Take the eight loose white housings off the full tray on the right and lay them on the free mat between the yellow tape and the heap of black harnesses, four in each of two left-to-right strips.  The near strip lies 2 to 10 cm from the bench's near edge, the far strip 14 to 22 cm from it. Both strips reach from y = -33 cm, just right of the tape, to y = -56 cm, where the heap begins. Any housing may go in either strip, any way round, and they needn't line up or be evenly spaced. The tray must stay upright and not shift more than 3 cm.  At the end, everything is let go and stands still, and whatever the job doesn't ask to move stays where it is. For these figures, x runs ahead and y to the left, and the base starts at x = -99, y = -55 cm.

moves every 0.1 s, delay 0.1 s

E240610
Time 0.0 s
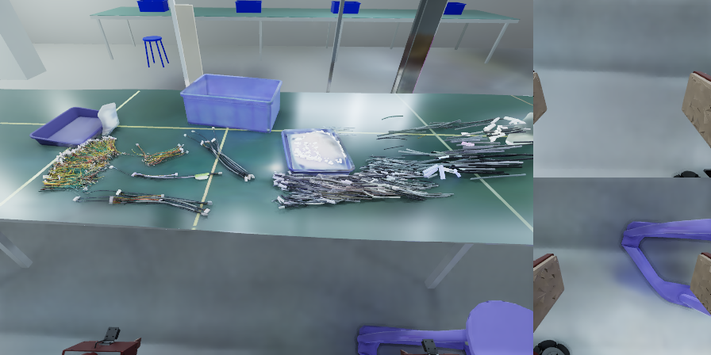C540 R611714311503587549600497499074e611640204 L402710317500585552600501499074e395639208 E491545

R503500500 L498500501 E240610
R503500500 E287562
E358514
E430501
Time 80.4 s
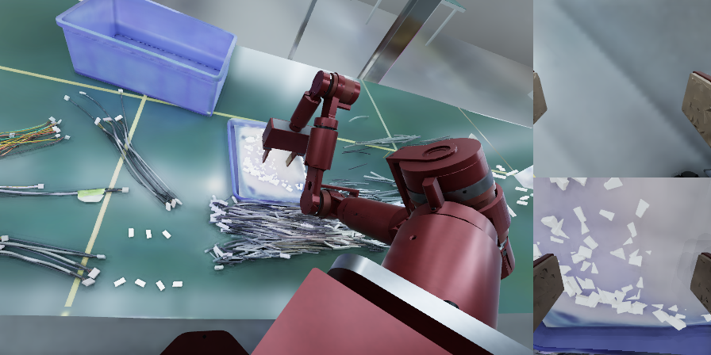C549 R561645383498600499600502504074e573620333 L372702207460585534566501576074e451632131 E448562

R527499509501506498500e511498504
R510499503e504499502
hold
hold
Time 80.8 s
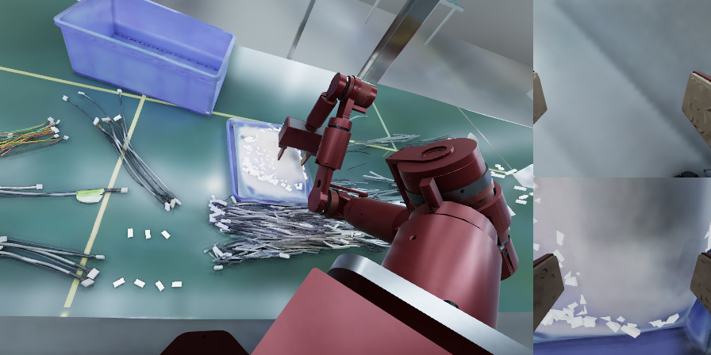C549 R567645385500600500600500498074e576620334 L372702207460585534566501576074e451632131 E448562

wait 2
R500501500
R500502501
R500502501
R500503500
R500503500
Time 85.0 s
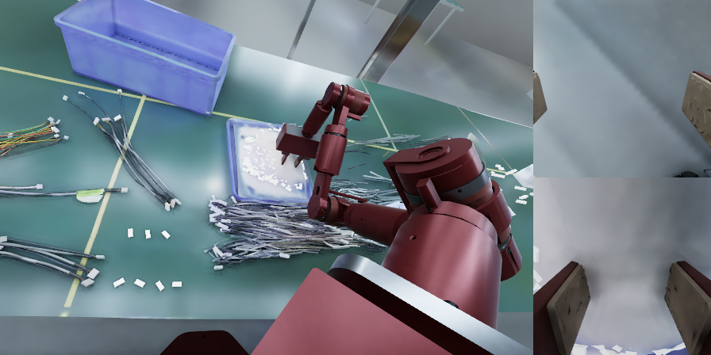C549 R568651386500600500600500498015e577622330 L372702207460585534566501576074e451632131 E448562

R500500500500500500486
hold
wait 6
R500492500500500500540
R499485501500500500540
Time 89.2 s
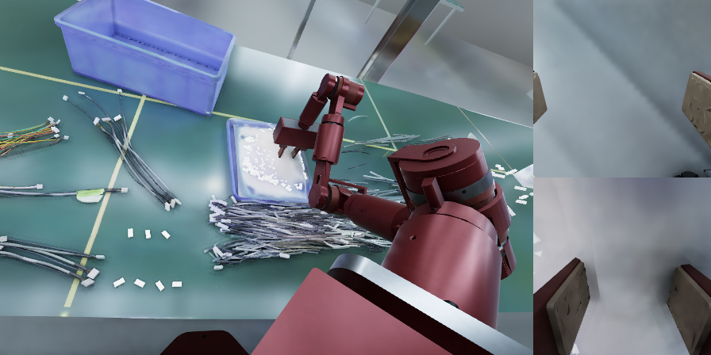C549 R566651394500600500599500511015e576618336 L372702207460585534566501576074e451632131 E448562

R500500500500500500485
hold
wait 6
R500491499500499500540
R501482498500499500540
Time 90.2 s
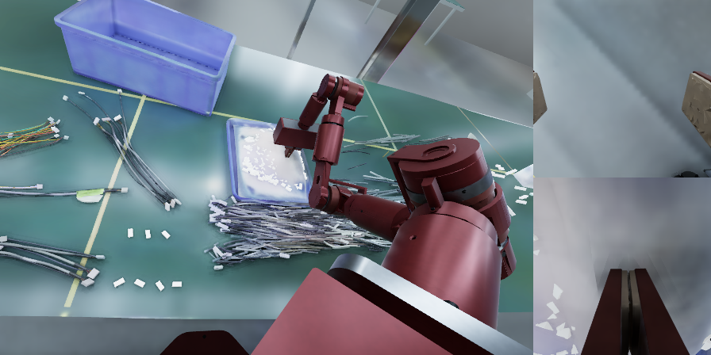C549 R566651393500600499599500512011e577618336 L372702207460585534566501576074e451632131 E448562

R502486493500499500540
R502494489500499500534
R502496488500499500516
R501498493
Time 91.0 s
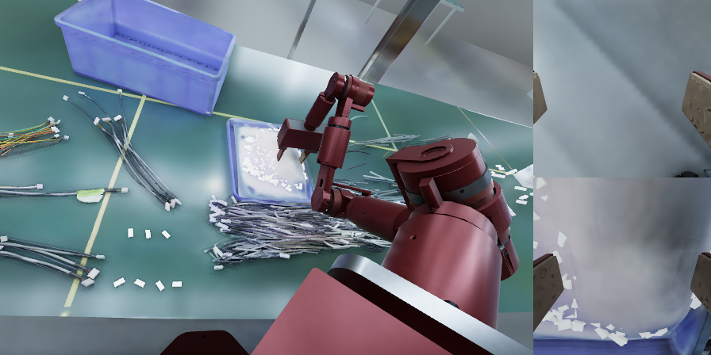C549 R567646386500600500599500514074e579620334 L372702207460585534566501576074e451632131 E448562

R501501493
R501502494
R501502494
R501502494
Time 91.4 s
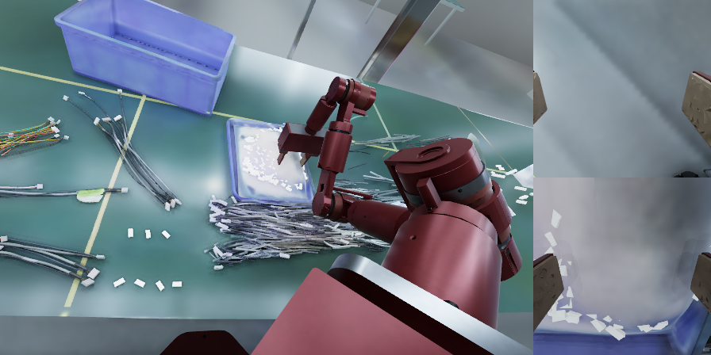C549 R568646383500600500599500516074e580621332 L372702207460585534566501576074e451632131 E448562

R501502494500499500500
R501502495
R501502496
R501502496
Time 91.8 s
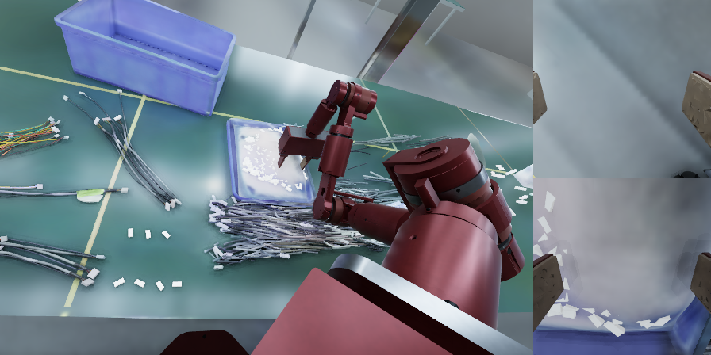C549 R568647381500600500599500516074e580622330 L372702207460585534566501576074e451632131 E448562

R501501496500499500500
R500501497
R500501498
R501501498
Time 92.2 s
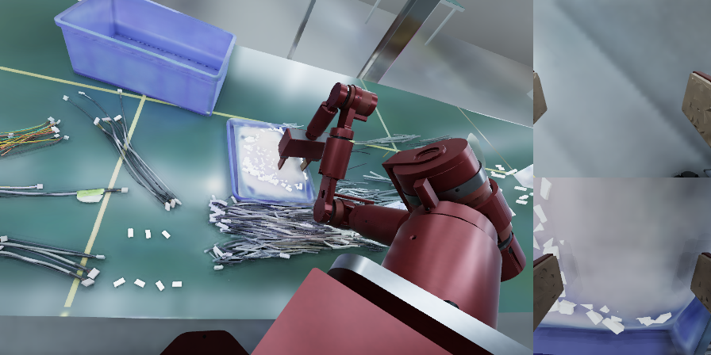C549 R569647380500600500598500517074e581623329 L372702207460585534566501576074e451632131 E448562

R501502498
R500502498
R500502499
R500502499
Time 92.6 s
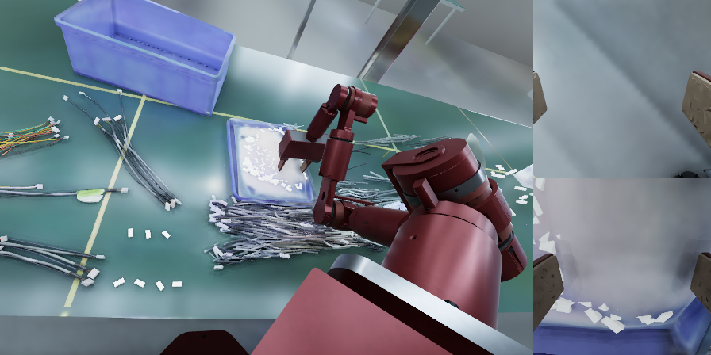C549 R569648379500600500598500517074e581623328 L372702207460585534566501576074e451632131 E448562

R500502498
R500502498500499500500
R500502498
R500502498
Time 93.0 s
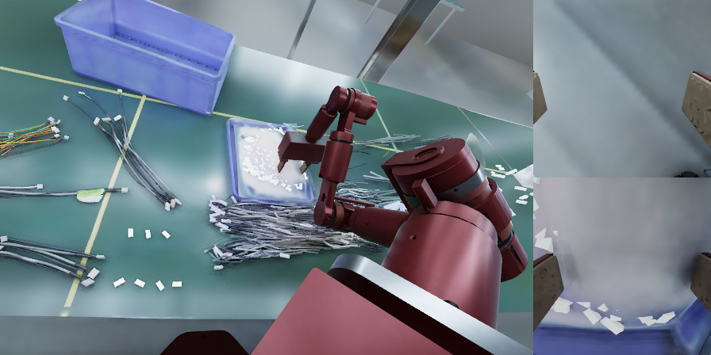C549 R569649379500600500598500518074e581623327 L372702207460585534566501576074e451632131 E448562

R501501499
R501501499
hold
hold
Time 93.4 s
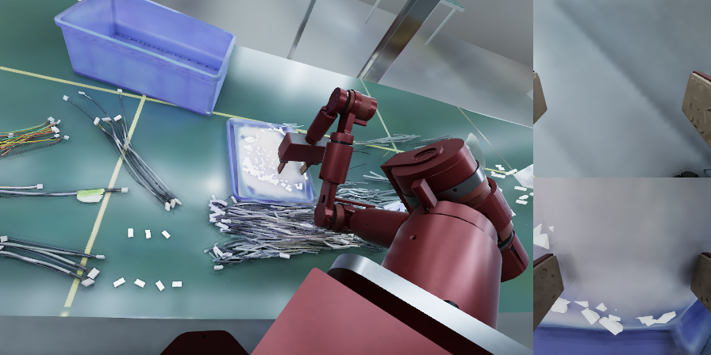C549 R569649378500600500598500518074e582624326 L372702207460585534566501576074e451632131 E448562

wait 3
R500502499
R500503500
R499502500
R500502500
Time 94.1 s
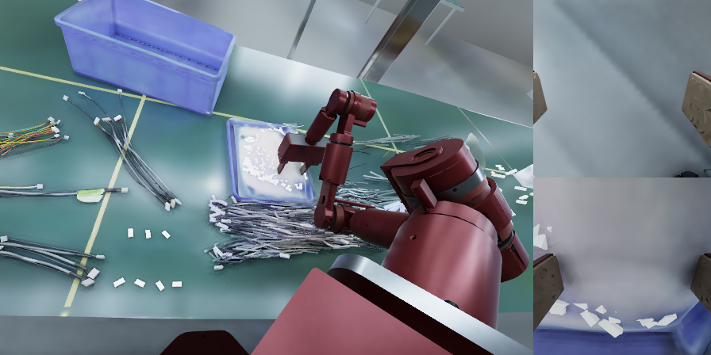C549 R569650378500600500598500518074e582624326 L372702207460585534566501576074e451632131 E448562

hold
R500502500
R500502500
R500502499
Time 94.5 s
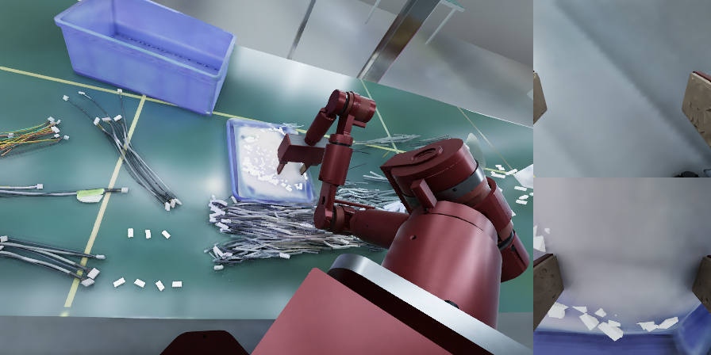C549 R569651378500600500598500518074e582624325 L372702207460585534566501576074e451632131 E448562

R500503499
R500503500
R500502500
hold
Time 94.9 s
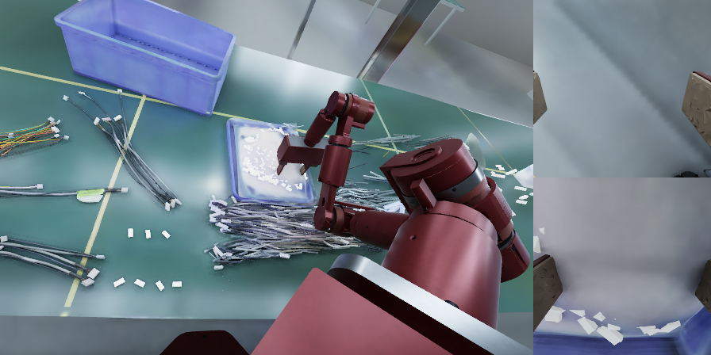C549 R569652378500600500598500518074e582625325 L372702207460585534566501576074e451632131 E448562

R500501500
R500502500
R500500500
R500500500
R500500499
R500498500
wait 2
R500500499500500500460
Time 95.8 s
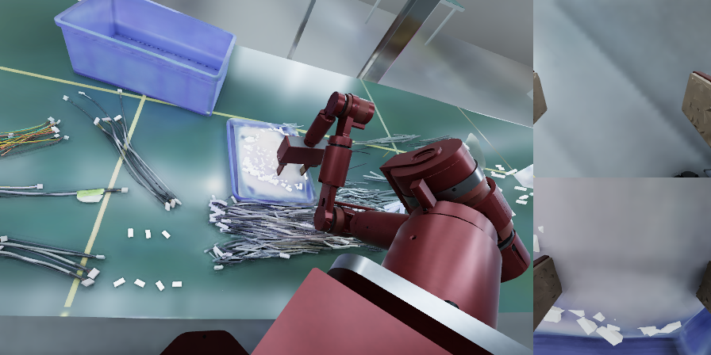C549 R569652378500600500598500519074e582625324 L372702207460585534566501576074e451632131 E448562

R500500499500500500460
R500500500500500500460
R500500500500500500462
R500500500500500500485
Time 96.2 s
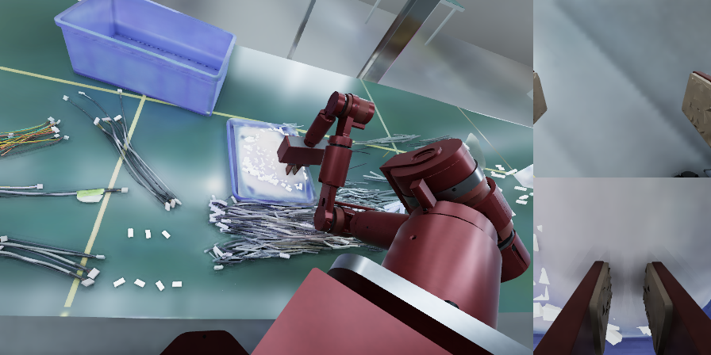C549 R569652378500600500598500519012e582625324 L372702207460585534566501576074e451632131 E448562

R500500500500500500493
R500500500500500500493
R500491500500500500493
R500482500
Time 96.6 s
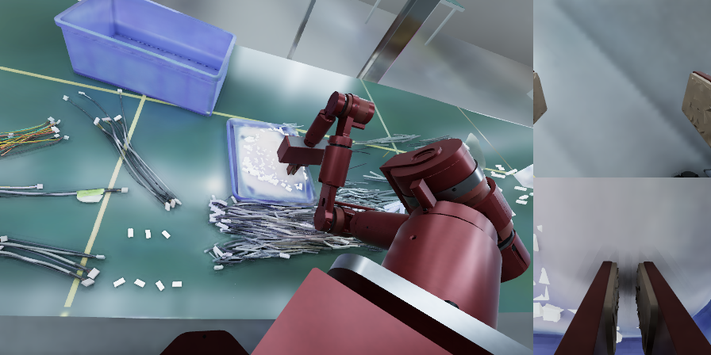C549 R569651377499600499598501519008e581624326 L372702207460585534566501576074e451632131 E448562

R492474499
R483469498
R480467498
R481467497
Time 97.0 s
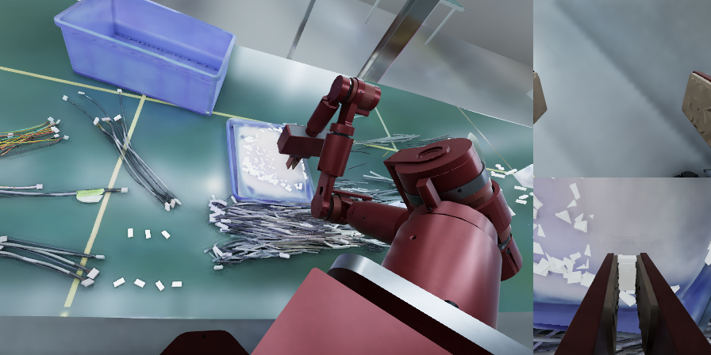C549 R563638376499600499598501519008e578621333 L372702207460585534566501576074e451632131 E448562

R489482499
R497496501
hold
hold
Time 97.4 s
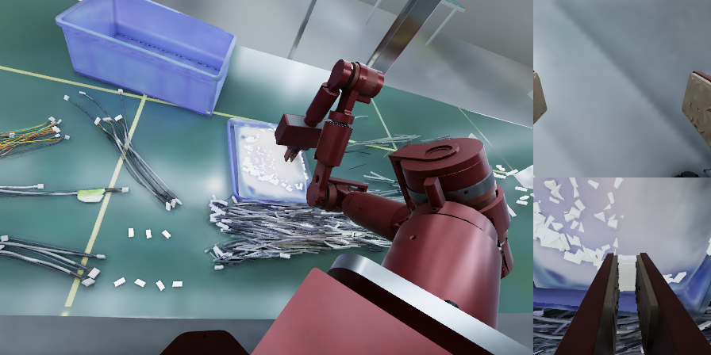C549 R560633376499600500598501519008e575618337 L372702207460585534566501576074e451632131 E448562

hold
R496502498500498500493e499501499
R485505494500493499493e494503496
R471509488499487499493e487505492
R457513481499481499493e483507488
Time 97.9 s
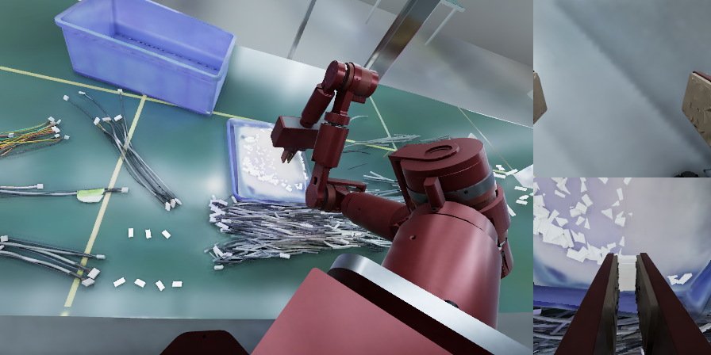C549 R555635373501600500596499528008e572619335 L372702207460585534566501575074e451632131 E448562

R446516473500476499493e479508484
R440517464499473499493e476508481
R436516455499470500493e474508480
R436515448499468500493e475507478
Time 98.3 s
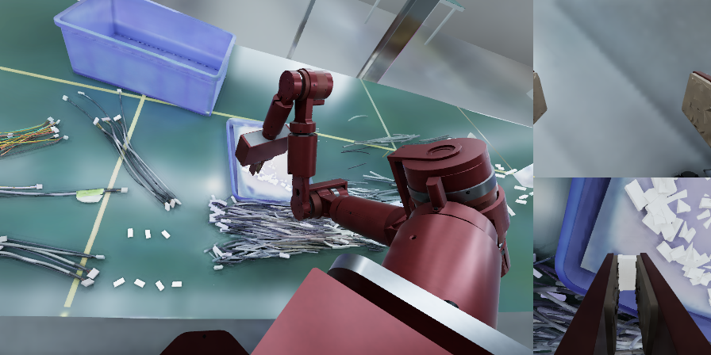C549 R529642358502600500576499565008e562622327 L372702207460585534566501576074e451632131 E448562

R440514443499468500493e475506478
R446511440500470501493e477504478
R453509439500472502493e480503479
R462507443500474501493e483502482
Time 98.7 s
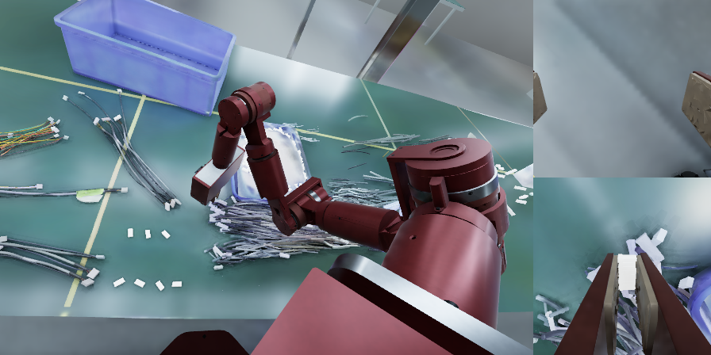C549 R505647333501600500539500592008e553624319 L372702207460585534566501576074e451632131 E448562

R472506452500479501493e486501485
R481504464500484501493e490501489
R490502479500491500493e494500494
R497500492e497500498
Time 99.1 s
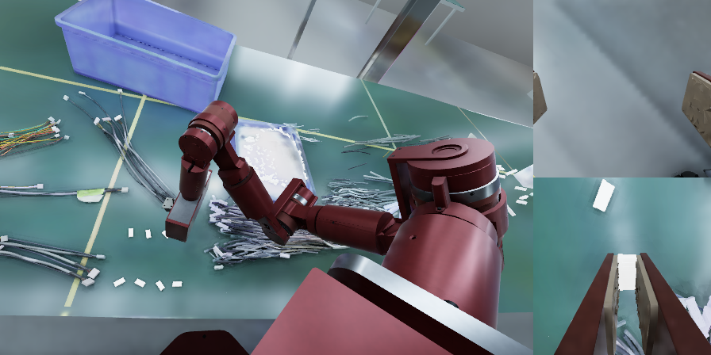C550 R497649318500600500517500599008e548625314 L372702207460585534566501576074e451632131 E448562

hold
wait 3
R500506500
R500512500
R500514500
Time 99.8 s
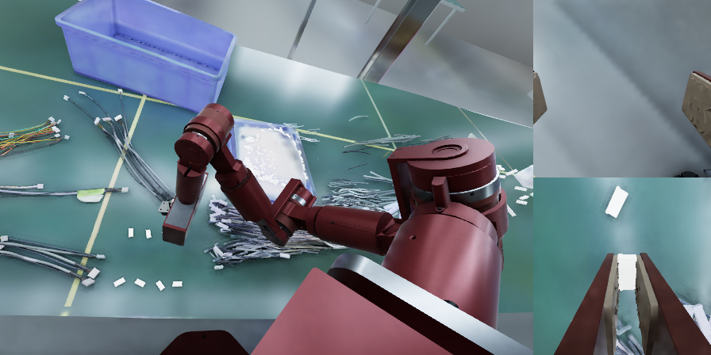C549 R495651316500600500515500599008e549625313 L372702207460585534566501576074e451632131 E448562

R500511500
R501511500
R501513500
R500513500
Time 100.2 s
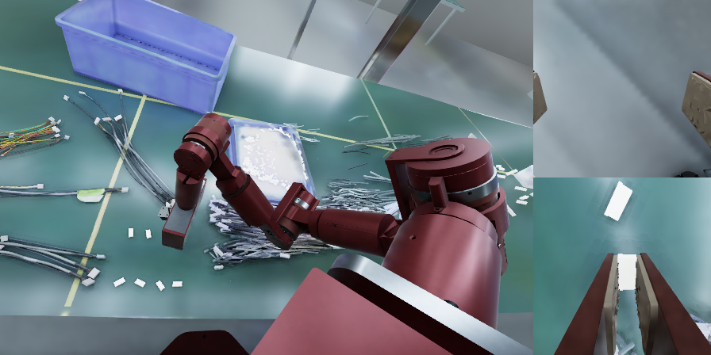C549 R495656316500600500516500599008e552627311 L372702207460585534566501576074e451632131 E448562

R500511500e505504491
R501509500e504503491
R500506499
R500504500
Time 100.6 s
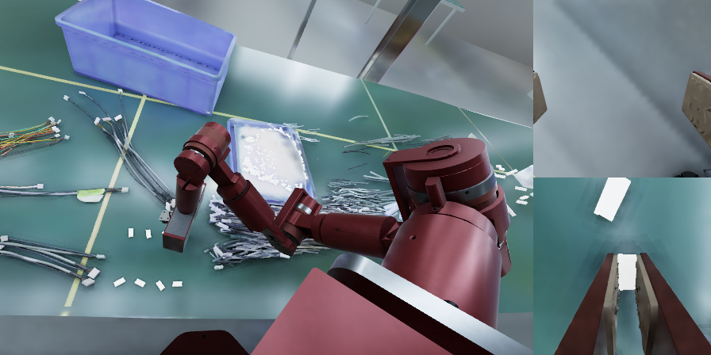C549 R496660317500600500516500599008e553628309 L372702207460585534566501576074e451632131 E448562

R500502500500500500517
R500501500500500500517
hold
hold
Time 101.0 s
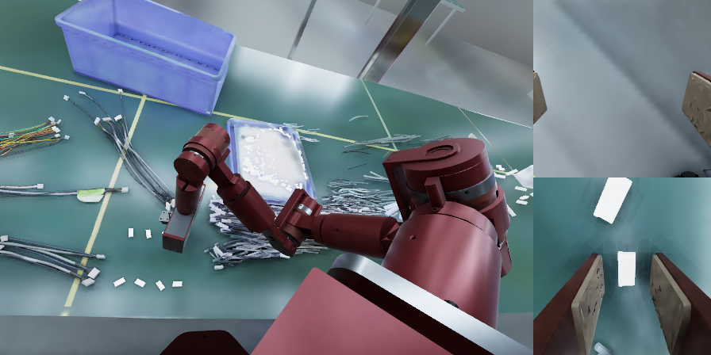C549 R496661317500600500516500599025e553628309 L372702207460585534566501576074e451632131 E448562

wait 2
R500491500
R500482500
R498467511500500500540
R497456522500500500540
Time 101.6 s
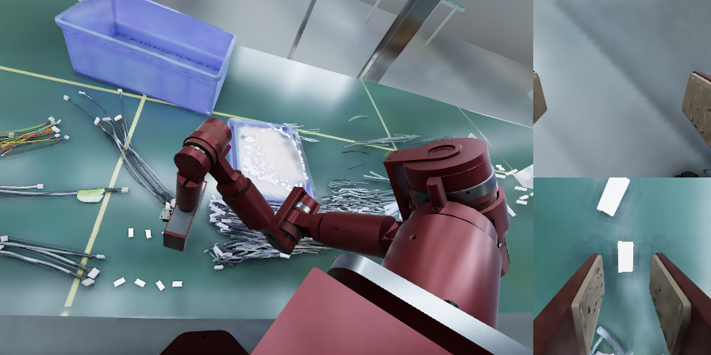C550 R496653318501600500516500599051e549625312 L372702207460585534566501576074e451632131 E448562

R496453526500500501523
R496453526500500501509
R497474515
R499494504e494497499
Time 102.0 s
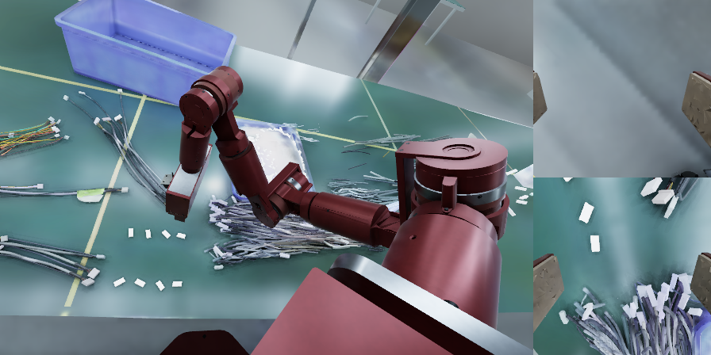C550 R494636328499600500516500599074e540618321 L372702207460585534565501576074e451632131 E448562

Re498501495
hold
hold
hold
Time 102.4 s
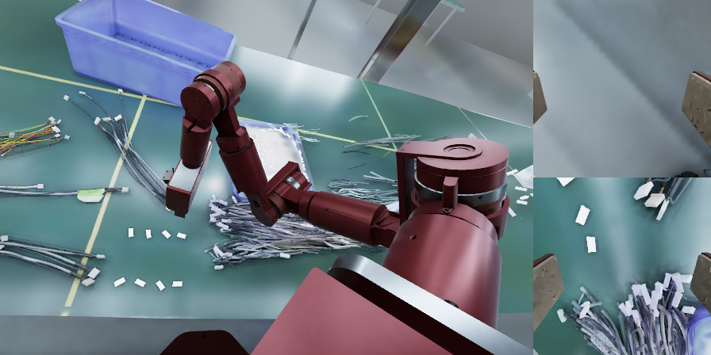C550 R494636328500600500516500599074e540618321 L372702207460585534566501576074e451632131 E448562

hold
hold
hold
hold
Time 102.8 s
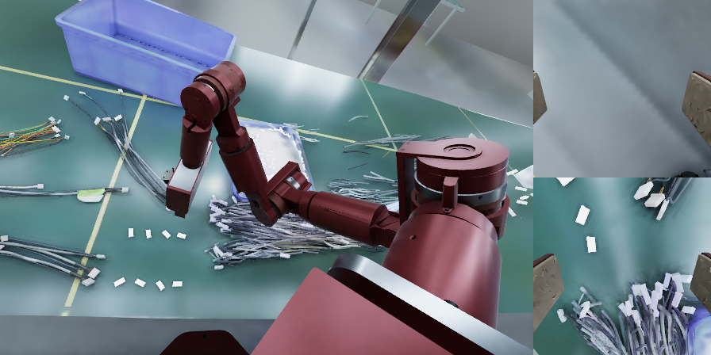C550 R494636328500600500516500599074e540618321 L372702207460585534566501576074e451632131 E448562

hold
hold
hold
hold
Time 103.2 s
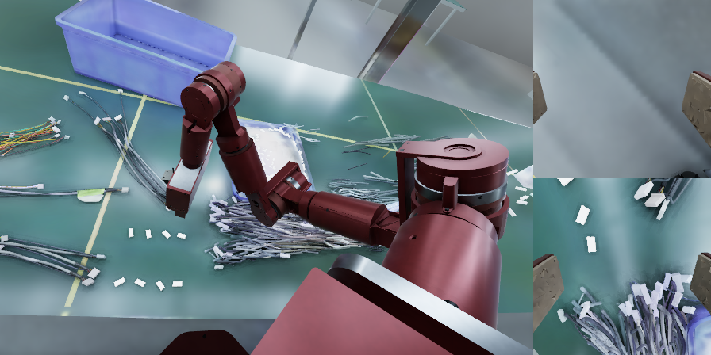C550 R494636328500600500516500599074e540618321 L372702207460585534566501576074e451632131 E448562

hold
hold
hold
hold
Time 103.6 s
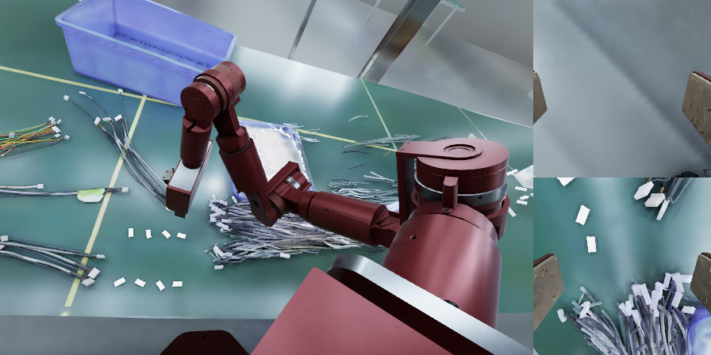C550 R494636328500600500516500599074e540618321 L372702207460585534566501576074e451632131 E448562

done
